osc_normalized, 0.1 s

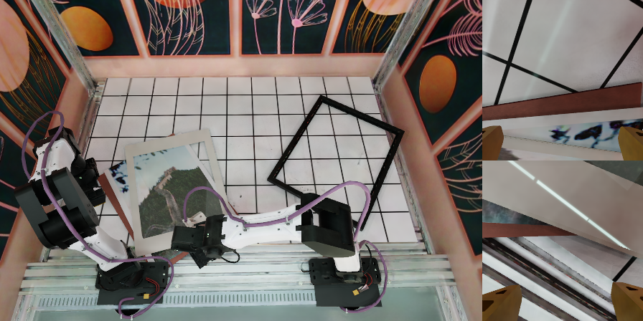R 66 80 38, 18 13 -98, 60 -80 1, 62. L 247 436 72, 0 0 -100, 90 43 0, 79. Camera -165 1 948, 50 -1 -87, -2 -100 0

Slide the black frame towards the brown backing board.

[0.000, 0.000, -0.023, 0.000, 0.000, 0.000, -0.32, 0.000, 0.000, 0.000, 0.000, 0.000, 0.000, -0.72]
